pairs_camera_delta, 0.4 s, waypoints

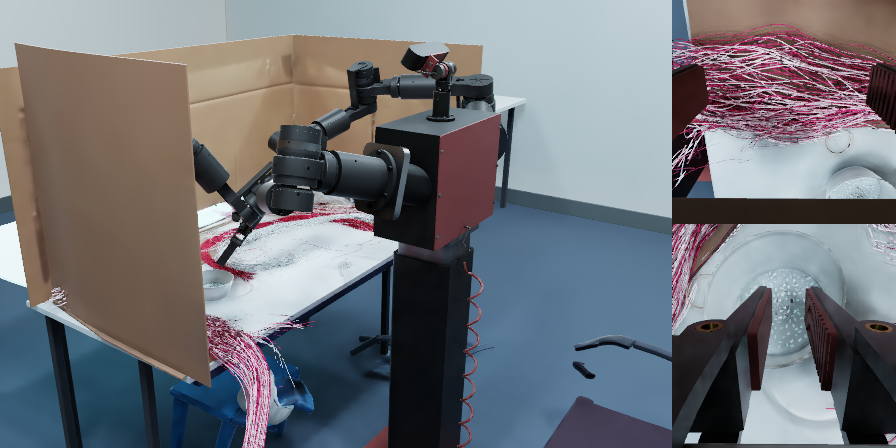R -317 99 1927, -58 81 5, -8 -12 99, 20. L -388 109 1614, -1 95 32, -82 -19 54, 86. Camera 848, 0 -94 -34

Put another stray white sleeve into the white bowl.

R: position x=+104 y=-26 z=+67 rotation rx=+11.5 ry=-21.3 rz=-13.2 grip=+2 | L: position x=+0 y=+0 z=+0
